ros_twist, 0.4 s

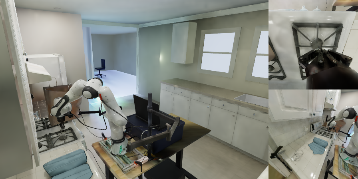R 364 -428 69, 0 -1 -100, 3 100 -1, 0. Camera 604 1079 887, -57 -77 -28, -80 60 0

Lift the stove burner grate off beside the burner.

twist: {linear: {x: 0.000, y: 0.002, z: 0.000}, angular: {x: 0.00, y: 0.00, z: 0.00}}
gripper: {position: 0.000}
